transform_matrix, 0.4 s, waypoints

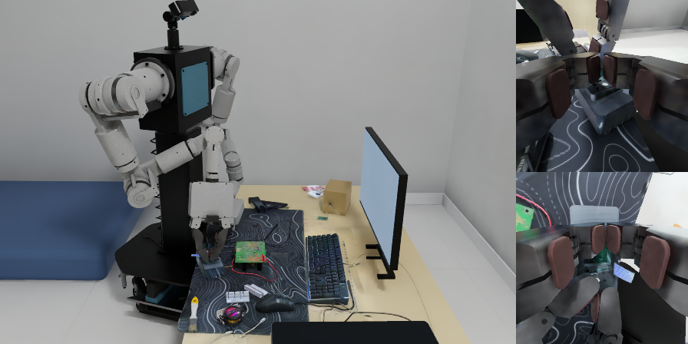R 239 -264 53, 4 -29 -96, -80 -59 14, 17. L 210 -212 76, 13 -97 -22, -99 -12 -6, 19. Camera 940 -1678 962, -32 88 -34, 94 34 0
right matrix: 0.603 -0.797 0.042 0.239 -0.757 -0.588 -0.285 -0.264 0.252 0.140 -0.958 0.053; gripper: 0.017
left matrix: -0.031 -0.990 0.134 0.210 -0.228 -0.124 -0.966 -0.212 0.973 -0.061 -0.222 0.076; gripper: 0.019

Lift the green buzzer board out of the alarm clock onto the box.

right matrix: 0.608 -0.793 0.037 0.239 -0.755 -0.592 -0.281 -0.264 0.245 0.143 -0.959 0.063; gripper: 0.018
left matrix: -0.045 -0.991 0.128 0.210 -0.228 -0.114 -0.967 -0.211 0.973 -0.073 -0.221 0.078; gripper: 0.020
